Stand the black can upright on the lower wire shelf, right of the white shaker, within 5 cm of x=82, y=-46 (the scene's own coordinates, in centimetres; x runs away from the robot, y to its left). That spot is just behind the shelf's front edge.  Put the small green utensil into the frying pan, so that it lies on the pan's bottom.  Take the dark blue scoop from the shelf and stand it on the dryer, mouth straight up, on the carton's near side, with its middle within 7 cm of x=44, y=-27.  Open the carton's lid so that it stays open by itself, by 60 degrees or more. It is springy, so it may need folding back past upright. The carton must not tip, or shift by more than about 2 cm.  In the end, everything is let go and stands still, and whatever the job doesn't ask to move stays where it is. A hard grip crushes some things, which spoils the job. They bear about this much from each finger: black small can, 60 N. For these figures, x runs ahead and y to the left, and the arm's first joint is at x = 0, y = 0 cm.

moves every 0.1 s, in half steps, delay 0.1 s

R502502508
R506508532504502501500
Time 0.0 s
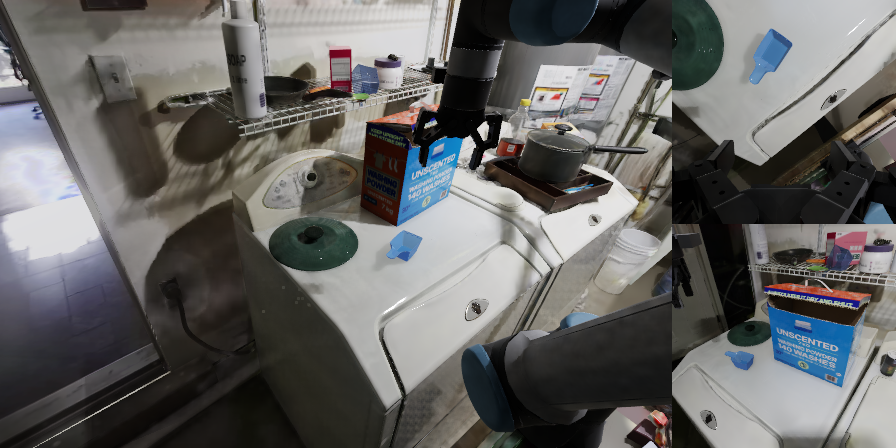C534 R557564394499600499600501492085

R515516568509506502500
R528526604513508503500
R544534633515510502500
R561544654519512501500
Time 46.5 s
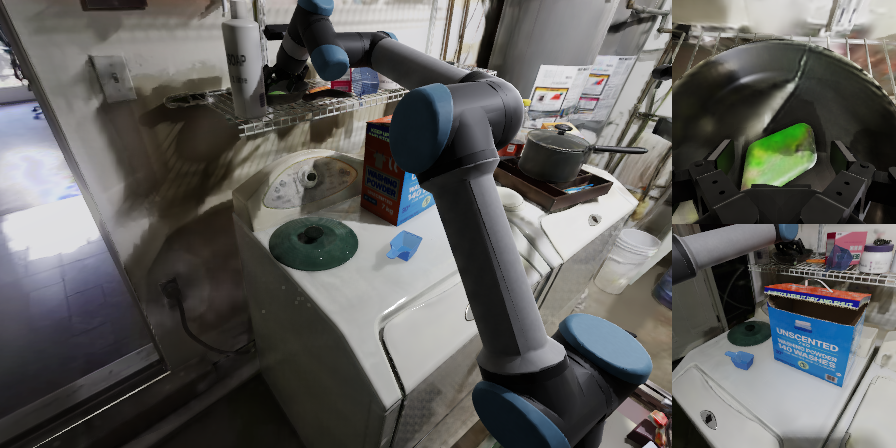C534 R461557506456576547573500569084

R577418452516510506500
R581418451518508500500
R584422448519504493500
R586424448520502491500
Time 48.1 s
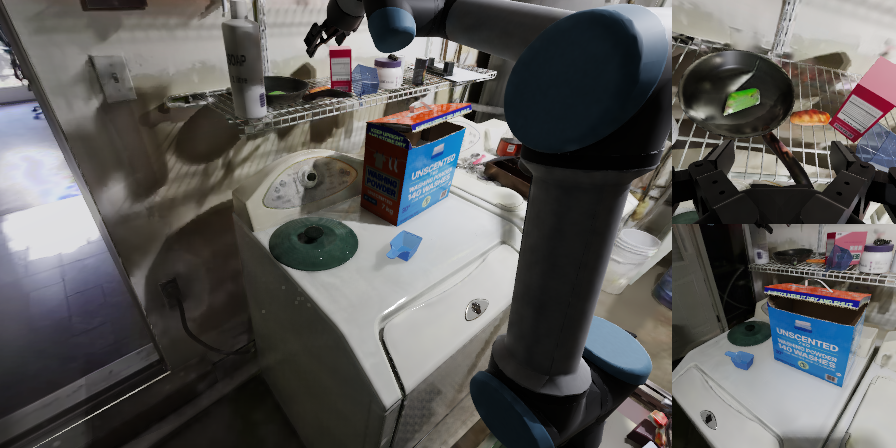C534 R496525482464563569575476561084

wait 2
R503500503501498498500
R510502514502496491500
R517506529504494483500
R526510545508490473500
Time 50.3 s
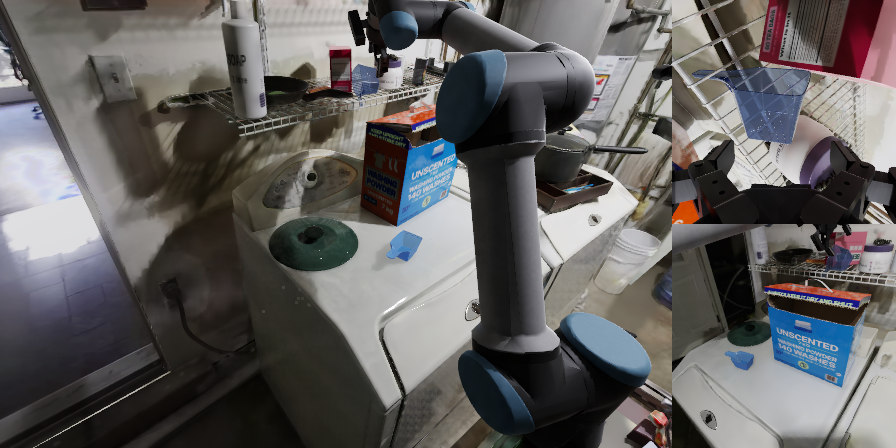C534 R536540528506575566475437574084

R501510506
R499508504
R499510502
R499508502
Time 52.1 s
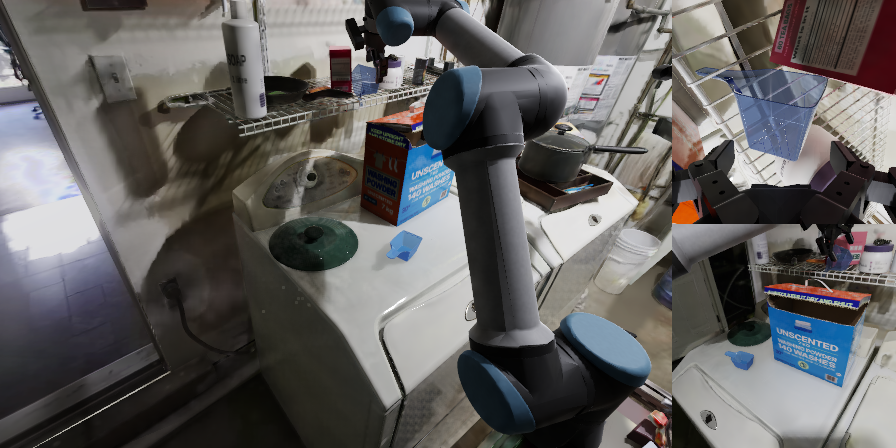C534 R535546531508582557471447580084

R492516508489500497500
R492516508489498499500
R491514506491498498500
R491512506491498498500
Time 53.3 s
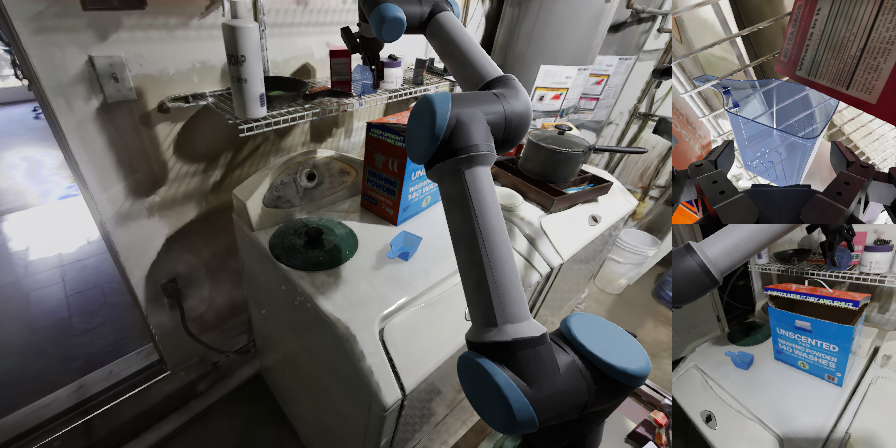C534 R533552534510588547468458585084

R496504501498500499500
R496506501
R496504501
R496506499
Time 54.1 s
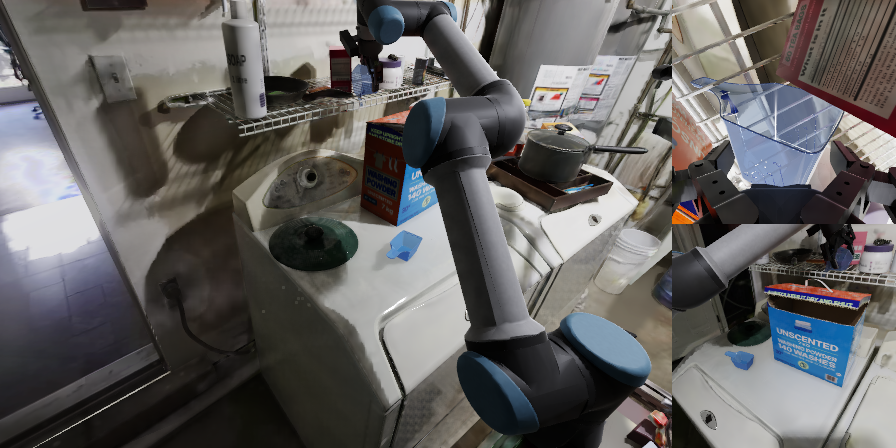C534 R533554534511589545468460586084

R496502501
R496502499
R496502499
R496496499
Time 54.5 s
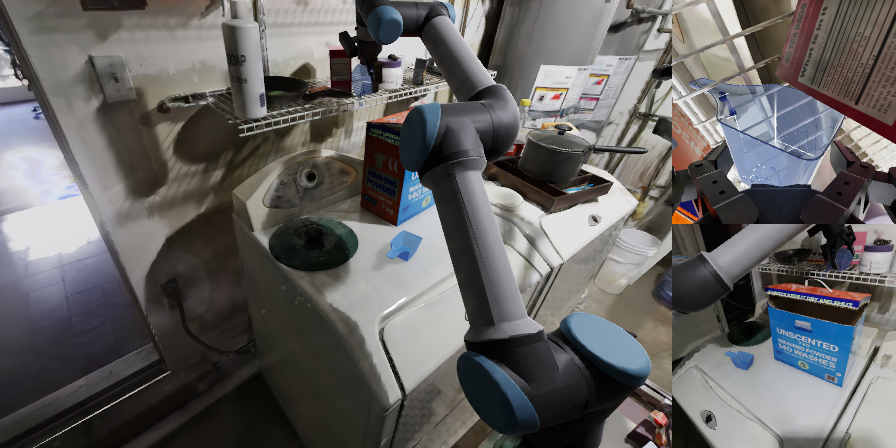C534 R533555535512589544468461586084

R496498499
R495498497
R497500497
R497498497
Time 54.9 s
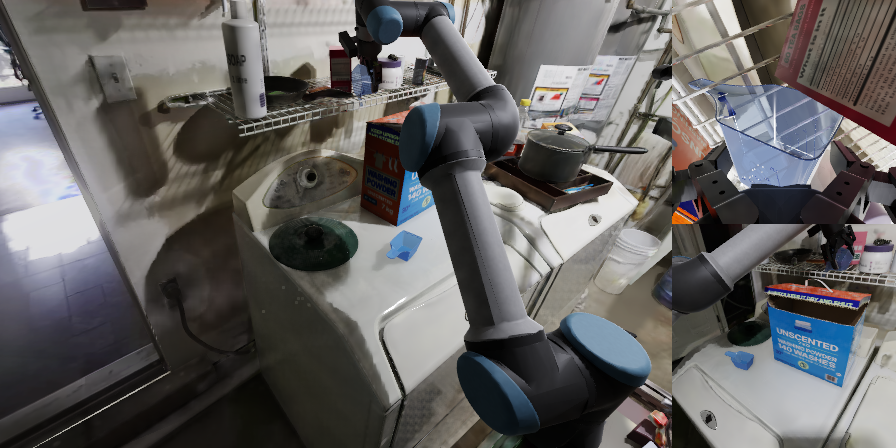C534 R532555535512589544468461586084

hold
hold
hold
R498498499500498500460
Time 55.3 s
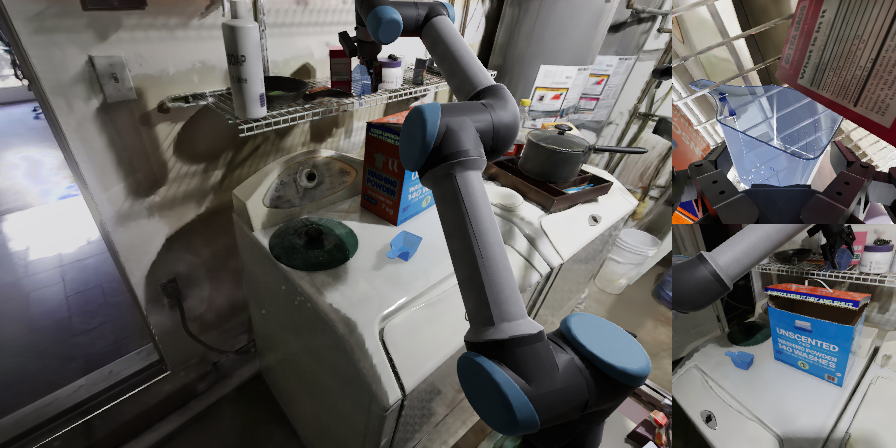C534 R532555535512589544468461586084

R498498499500498500460
R500498498500500500460
R500500498500500500460
R500500498500500500460
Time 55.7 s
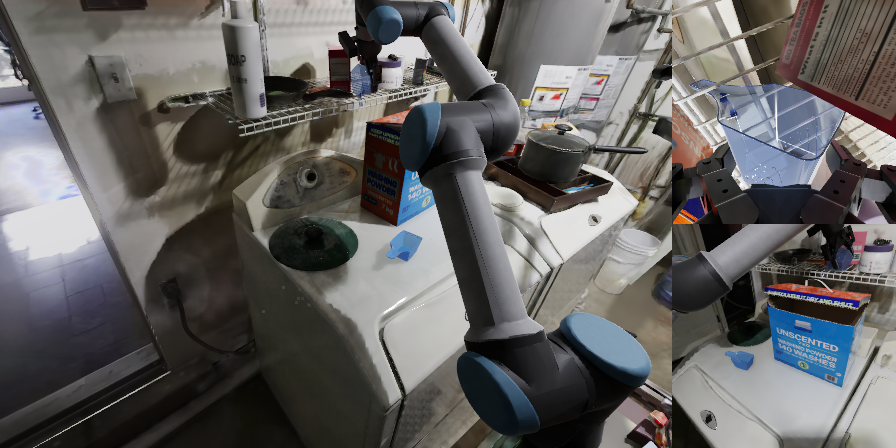C534 R532555535511589545468461586076

R500500498500500500460
hold
hold
hold
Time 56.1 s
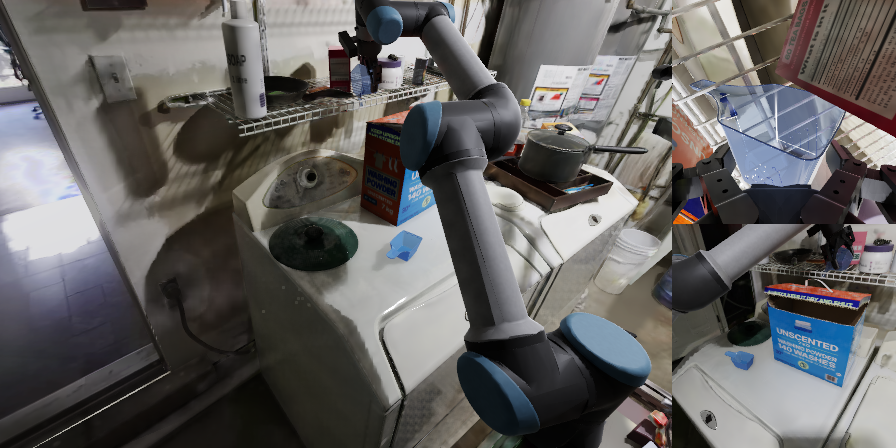C534 R532555535511589545468461586076

hold
R503488505507500504490
R509476510516502508490
R509458512526502512490
R507446511530502511490
R512432499532502513490
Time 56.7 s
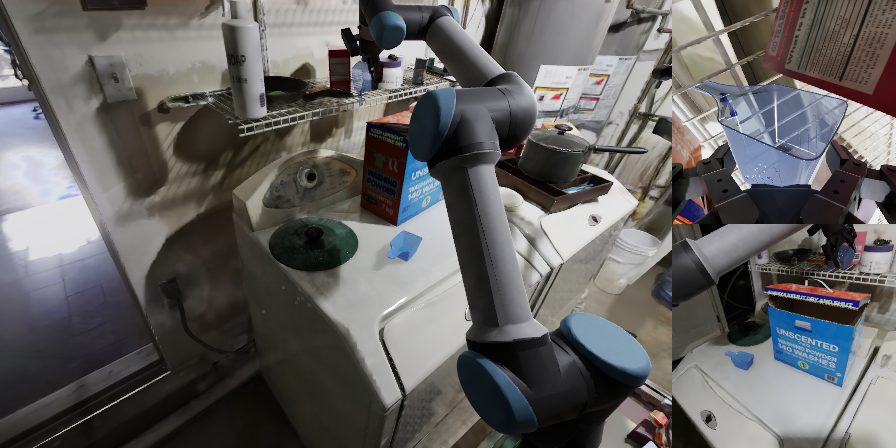C534 R533550537507583555471449581076

R519424485534504514490
R534414463535504516490
R541406451534504514490
R532434463523502509490
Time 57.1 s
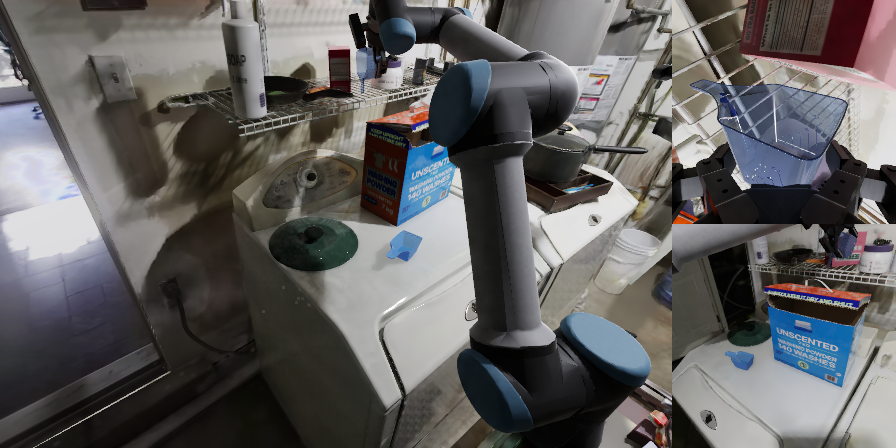C534 R537537532501570571477431569076

R516464482511502503490
R506490499
R506492499
R504490499
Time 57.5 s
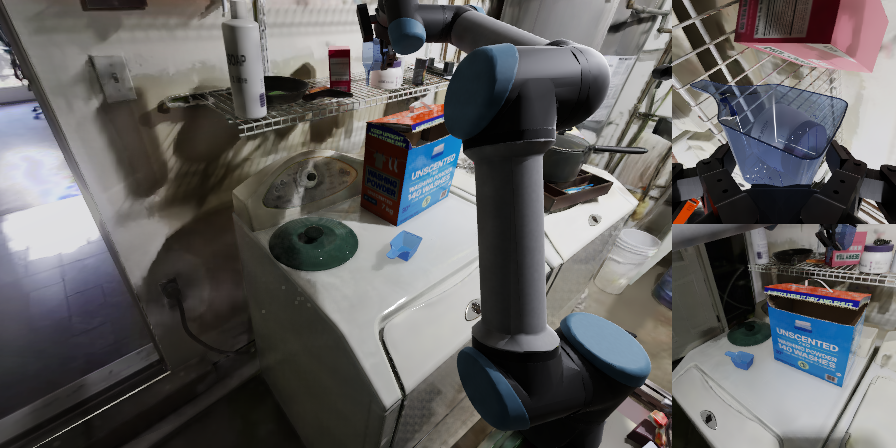C534 R539534530501567574479428566076

R504490499
R502492500
R502496500
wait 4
R507498496499500502490
R531496484497504511490
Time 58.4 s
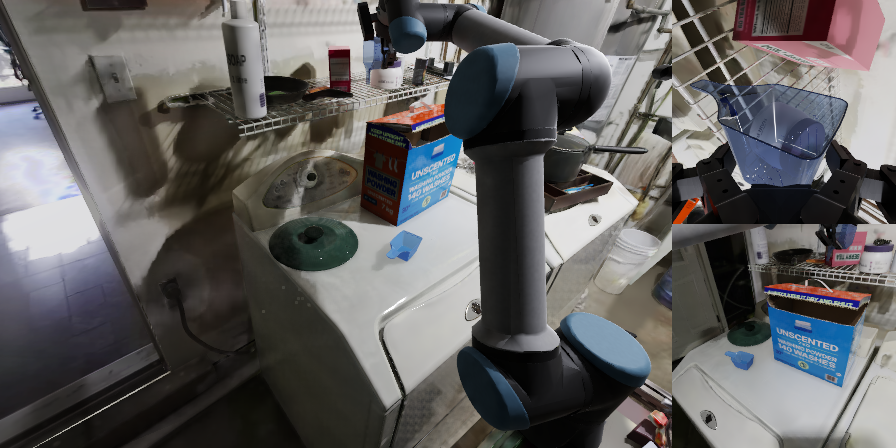C534 R539533530501567574479427565076

R562496468493508520490
R594498446489514532490
R615500422486520543490
R625504397482524552490
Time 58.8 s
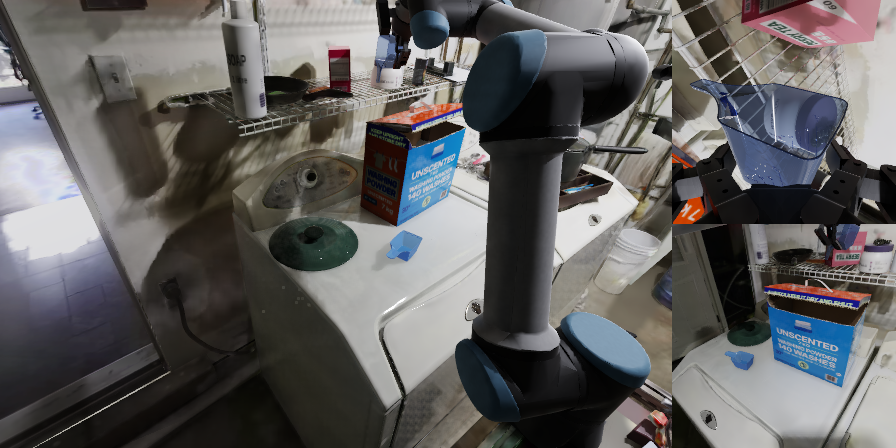C534 R554532521494571571497429570076

R625508374480528559490
R618514355481530565490
R604520338480534569490
R584528331481536571490
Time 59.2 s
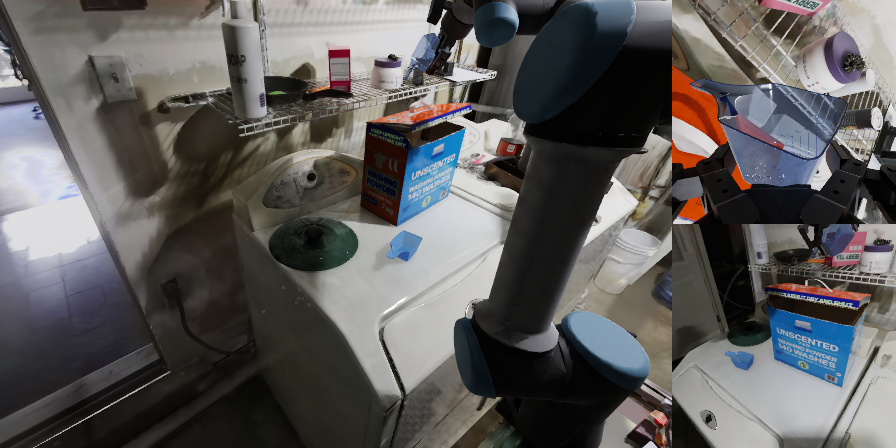C534 R576534496478573565536445575076

R563532330481536573490
R542538337485536572490
R524540350486534569490
R509544370489530563490
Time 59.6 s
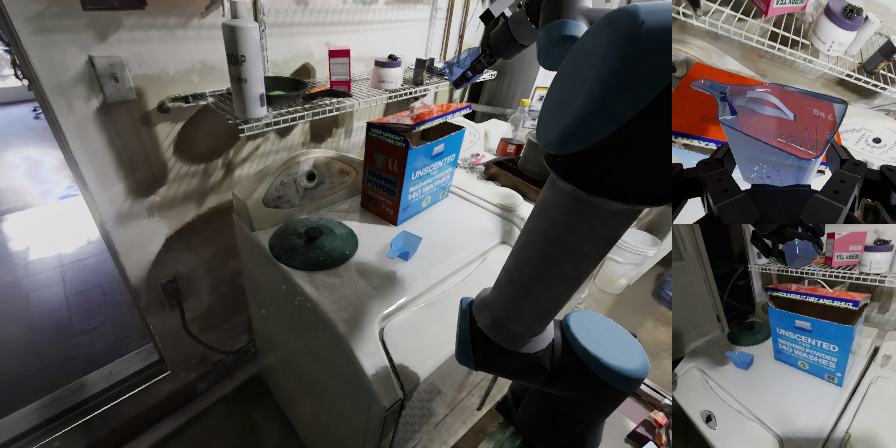C534 R585539466461566565571477567076

R500542393491526556490
R496538417493522547490
R494530442495516536490
R496520466497510521490
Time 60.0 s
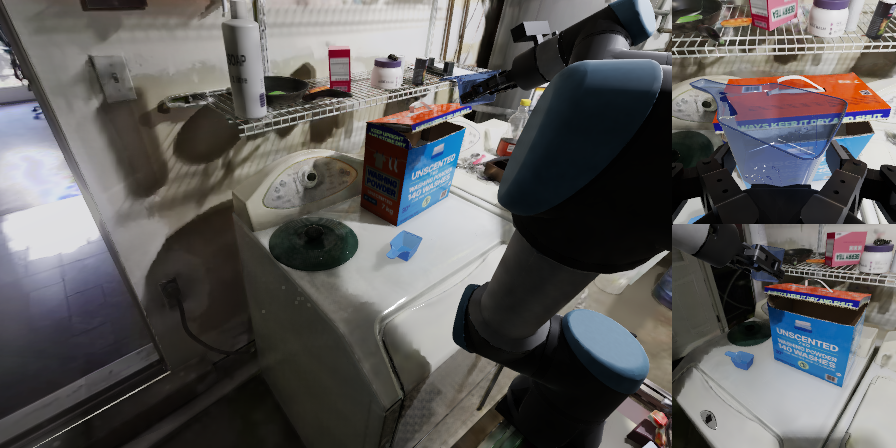C534 R584545449452555568583504556076

R499512486498504509490
R501506496
R500504500
hold
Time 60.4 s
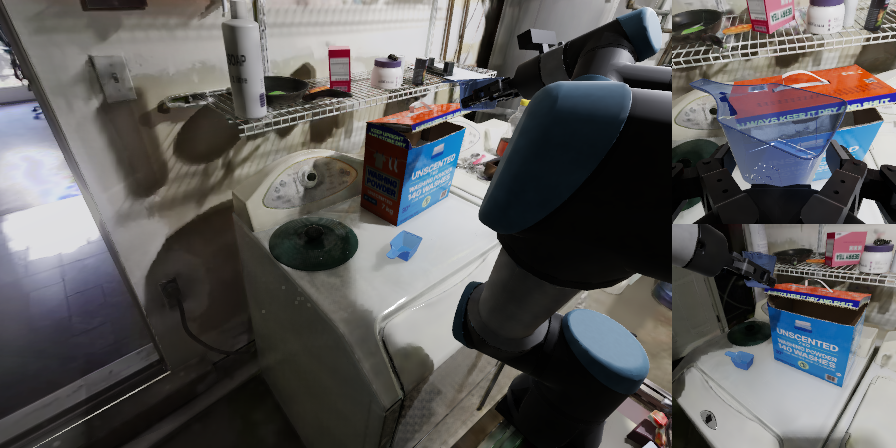C534 R584546447451553569584507554076

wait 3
R506514509
R519546528500494502490
R538594554502488501490
R555644571505482503490
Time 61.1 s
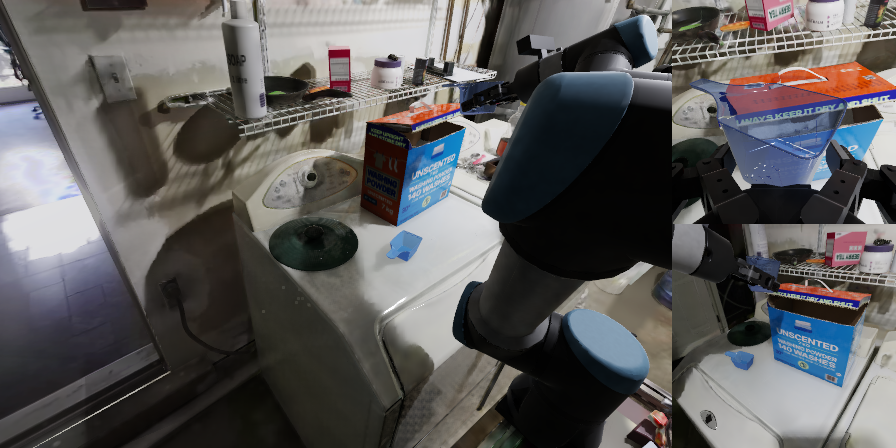C534 R587553452448552568582507557076

R562684573507482502490
R561712563510480506490
R550724543512480507490
R535722518516482508490
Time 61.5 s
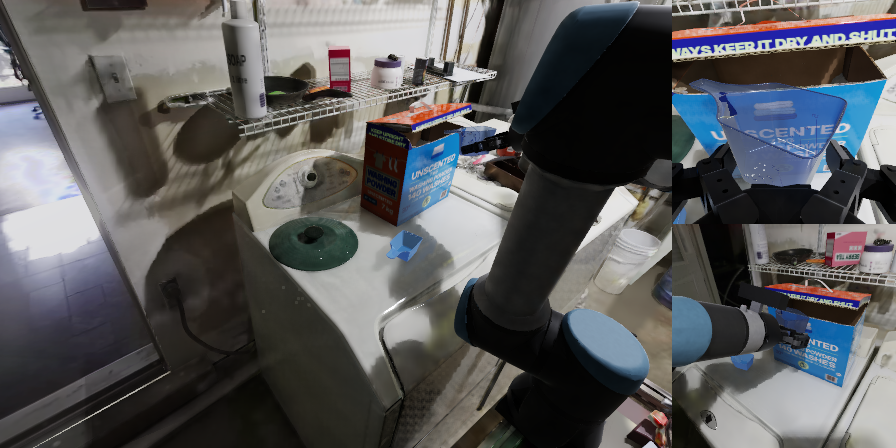C534 R598589464439547563574506567076

R519706495516486508490
R505680480516490508490
R497646472514492507490
R491606471514494505490
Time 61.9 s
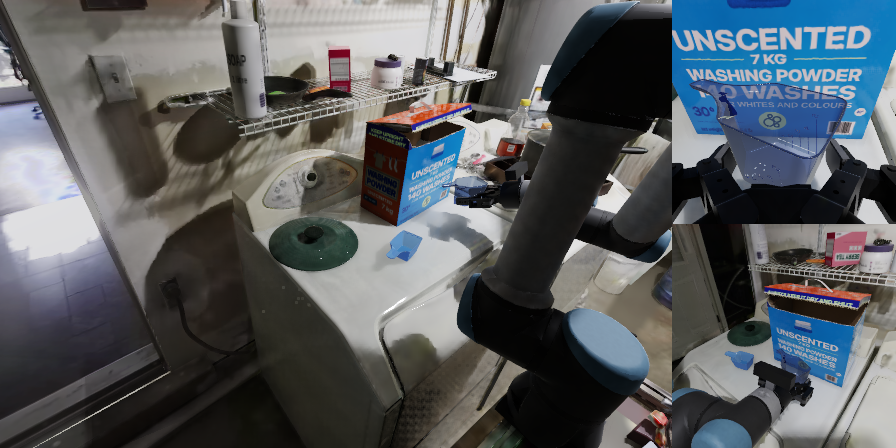C534 R599623461432538563569502573076

R493564479509496504490
R495528489
R499508496
hold
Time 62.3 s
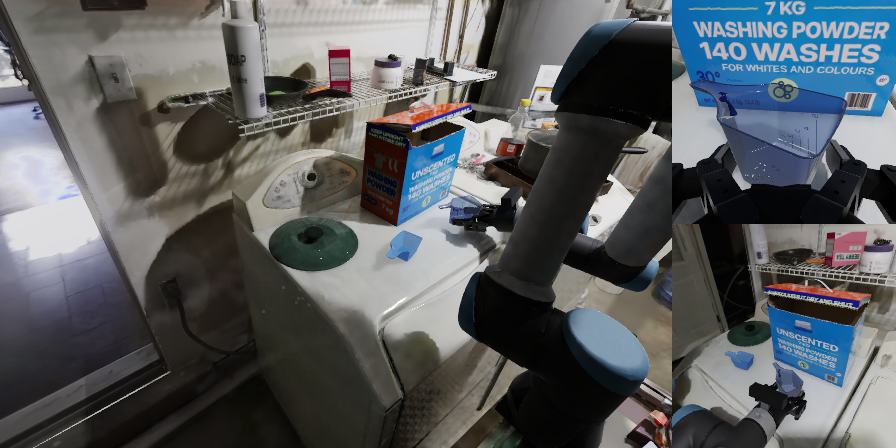C534 R598631459430534563567500574076

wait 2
R502502500
R502504500
R500506500
R500506500
R500506500
R500506500
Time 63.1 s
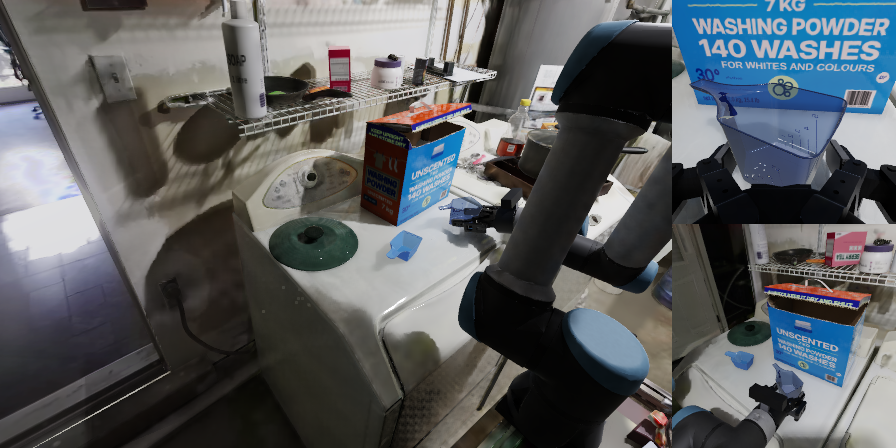C534 R599632459430534563567500574076

R500506500
R500506500
R500506500
R500506500
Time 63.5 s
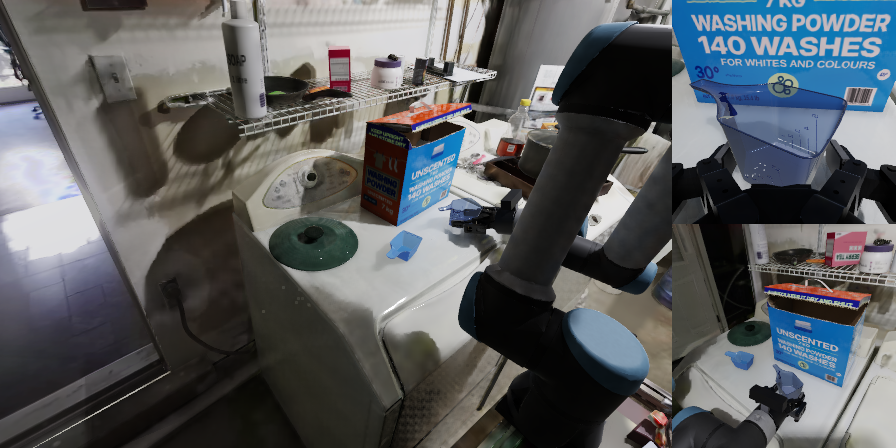C534 R599633459430534563567500574076

R498506500
R498506500
R500508500
R500508498
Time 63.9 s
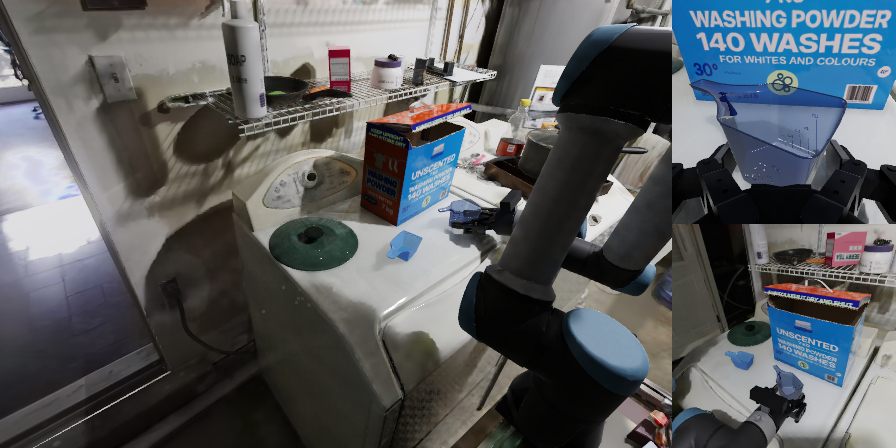C534 R599634459430534563567500574076

R498506499
R498506499
R498506500
R498506500
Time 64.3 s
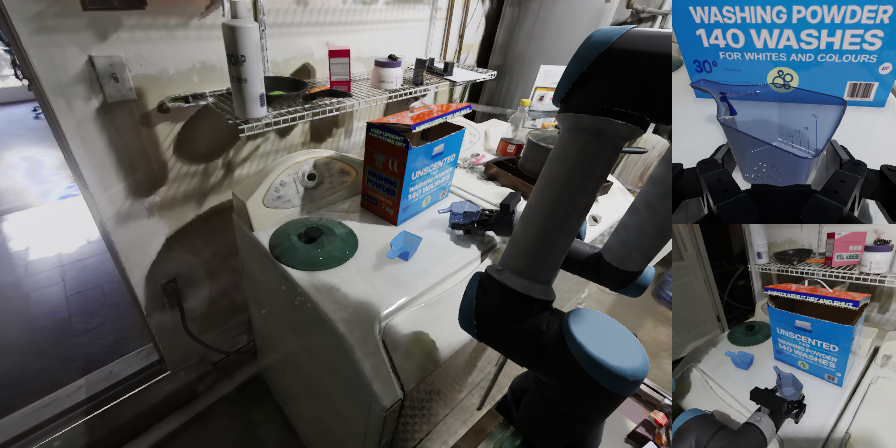C534 R599635459430534563567500574076

R498506500
R500500500
hold
hold
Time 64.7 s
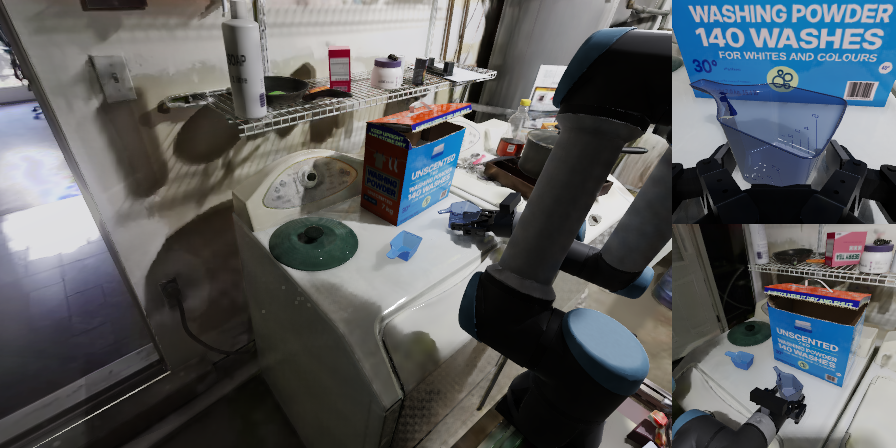C534 R599635459430533563567500574076

hold
hold
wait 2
R500500500500500500514
R500500500500500500509
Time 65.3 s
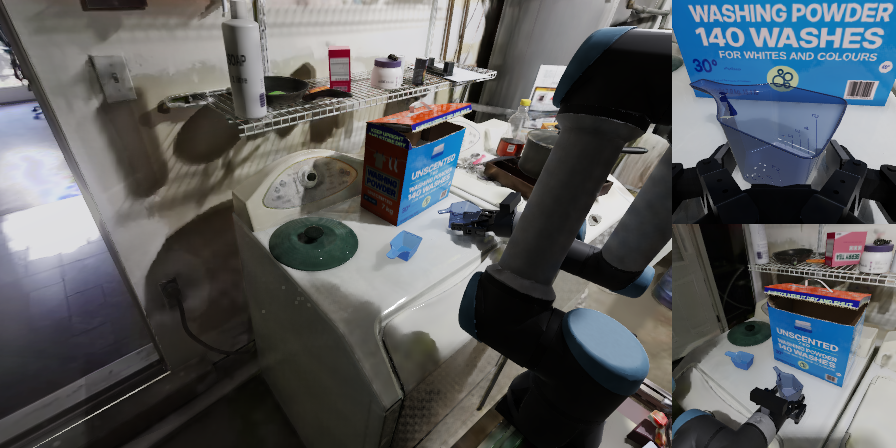C534 R599635459430534563567500574076

R500500500500500500509
R500500500500500500506
hold
hold
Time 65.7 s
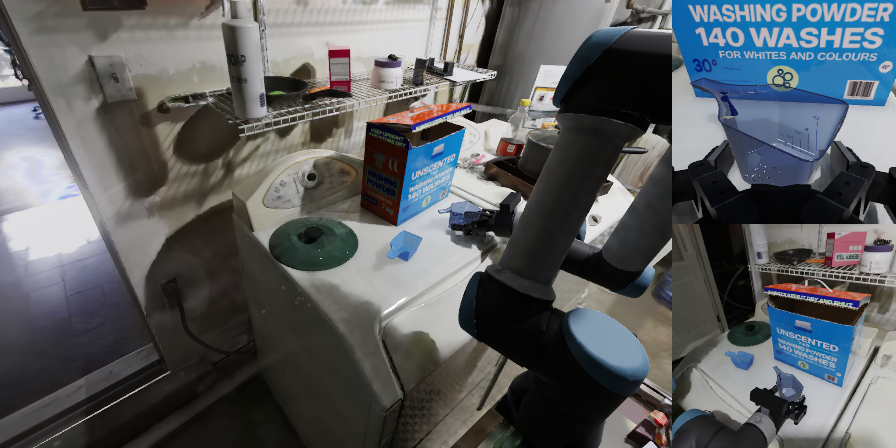C534 R599635459430534563567500574085

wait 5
R525476477
R550452452
R549420455502506500500
R525408475504510501500
R497394503505516503500
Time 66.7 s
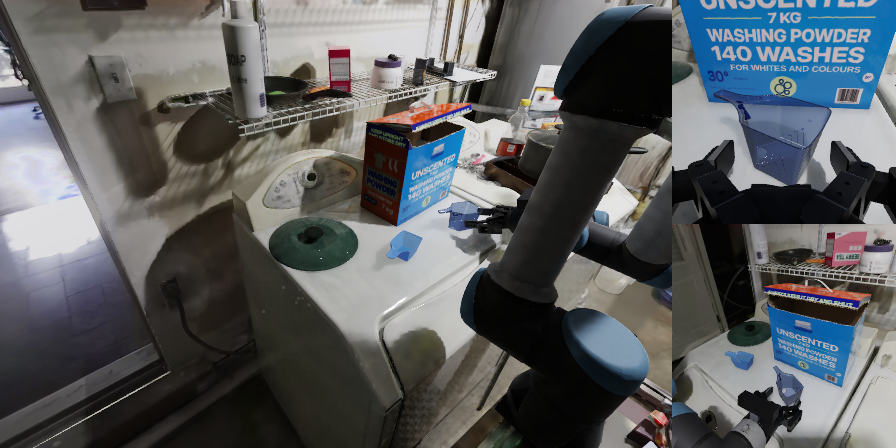C534 R605624452432533565569500572085

R486388512505518503500
R476388527505518505500
R473392533507516504500
R470396545508512508500
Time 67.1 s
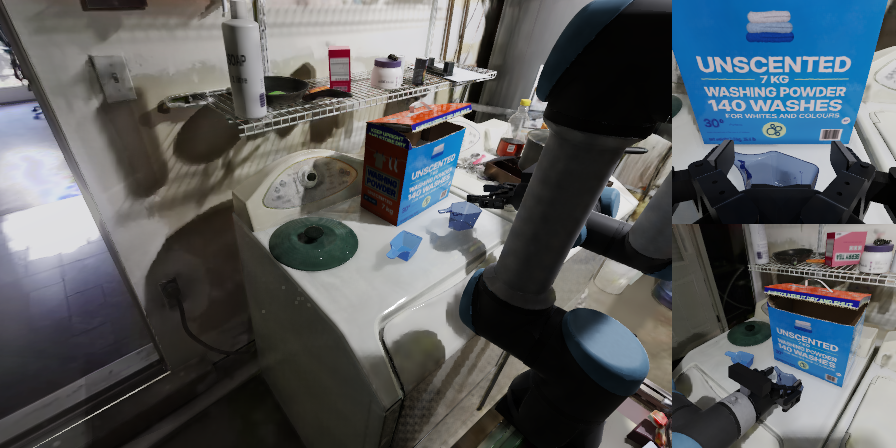C534 R602604456439529573577499564085

R469398551510510508500
R469400557511510510500
R467400558511510510500
R467400558511510510500
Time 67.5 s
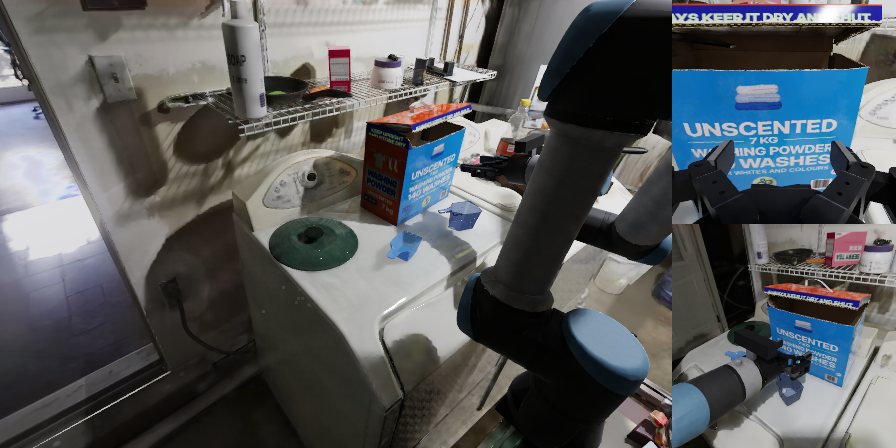C534 R597586466443521579581499559085

R467400558510510508500
R480438536505506505500
R489474515
hold
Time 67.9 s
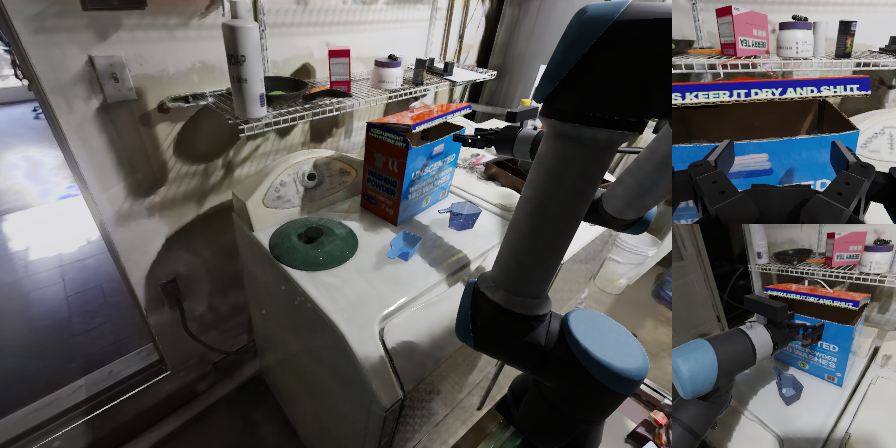C534 R593573473445516582583500555085

hold
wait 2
R492498508
R484498518502498501500
R480498526
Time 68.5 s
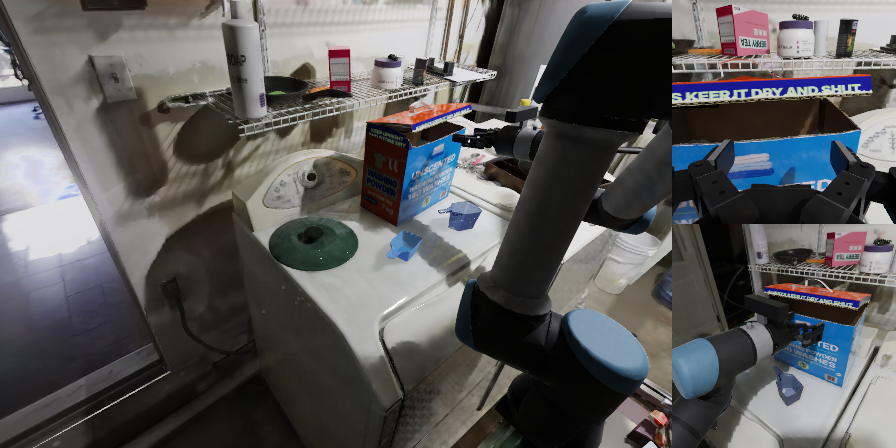C534 R592573475445516582583500556085

R480500526500496502500
R480498526
R478500526500496500500
R481500523
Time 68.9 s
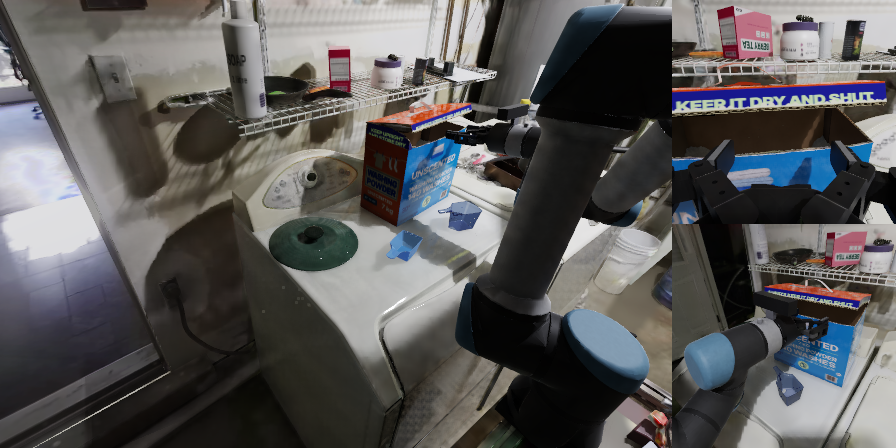C534 R588572479443515581582500557085

R481500523500496500500
R481500523
R480500528500496502500
R480502528
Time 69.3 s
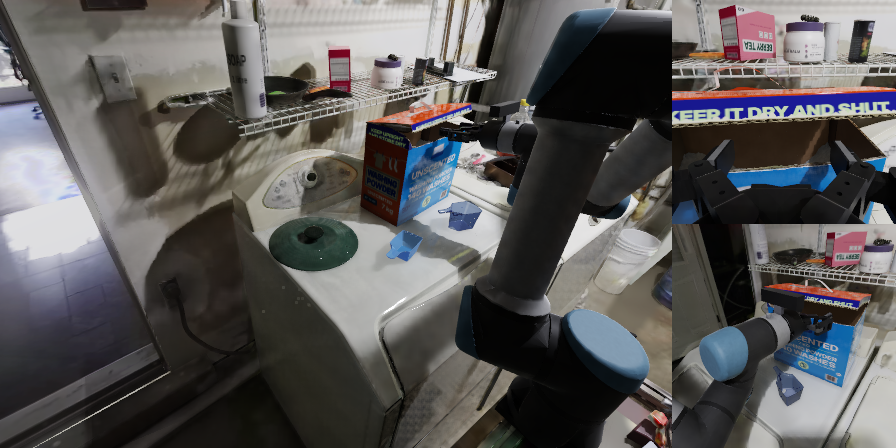C534 R585572483442515580581500559085

R480500528500496502500
R478500526
R483500523500496500500
R487468516
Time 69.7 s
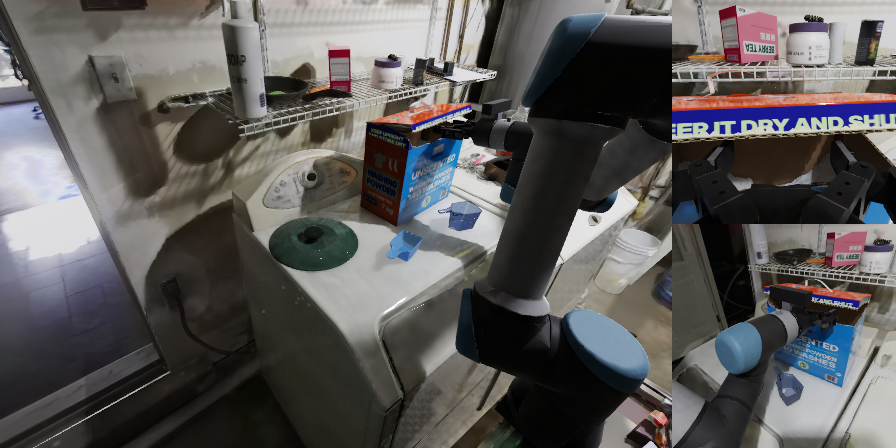C534 R581572488440514579580500561085

R492436510
R483400516497500497500
R477392524495500495500
R461392541492500494500
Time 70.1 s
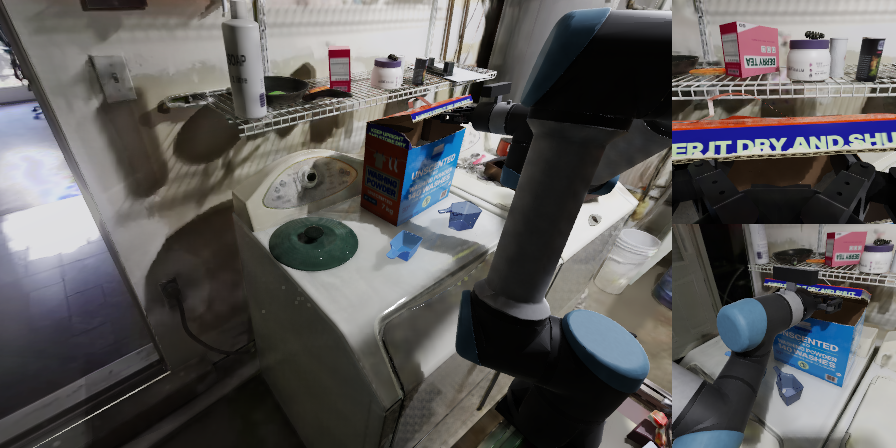C534 R579558491440516578579500561085

R453402551492500494500
R458436546494500493500
R470462530497500495500
R478482520
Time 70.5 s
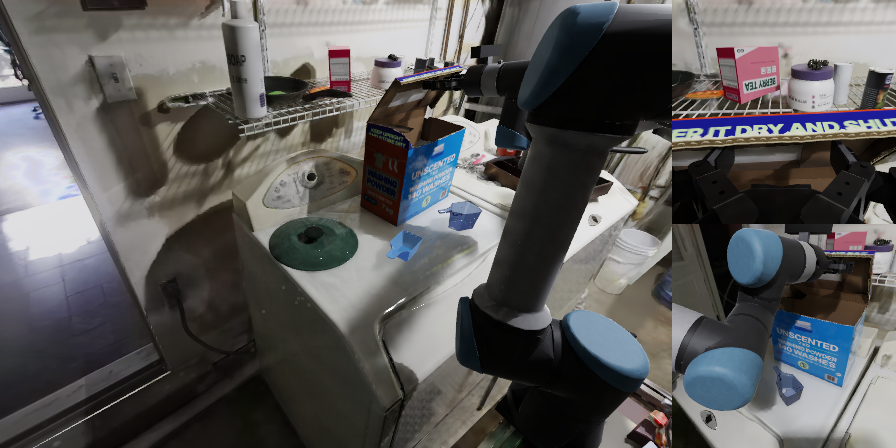C534 R572545499441522577579500561085

R479482522497500497500
R479486522495500497500
R479486522495500497500
R479486522495500497500
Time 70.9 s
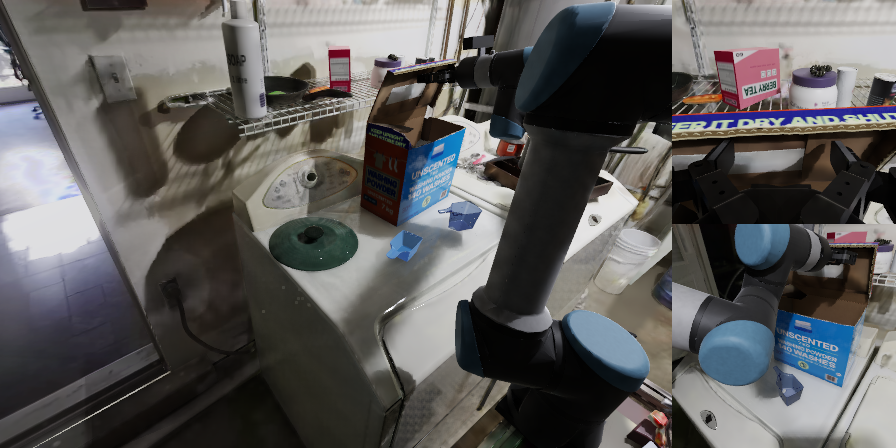C534 R568542502441524577579500561085

R487490516
R485496516
R484500520498500499500
R478500526
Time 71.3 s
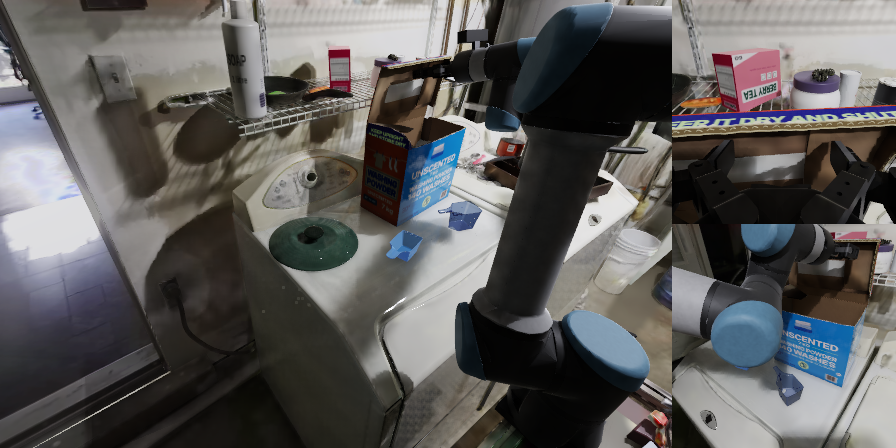C534 R565540506441526577579500561085

R478500526495500497500
R478500526
R478500526495500497500
R478500526
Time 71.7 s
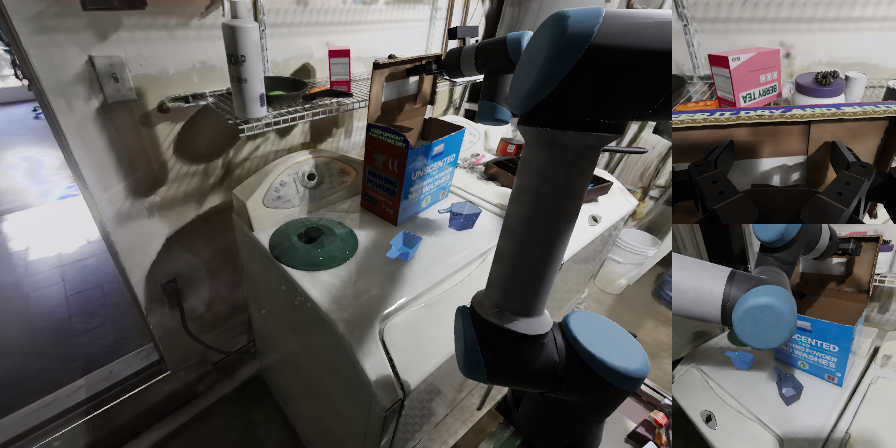C534 R562540510442529576579500561085

R478500526497500497500
R479504524497500497500
R481508521495500497500
R482510519495500497500
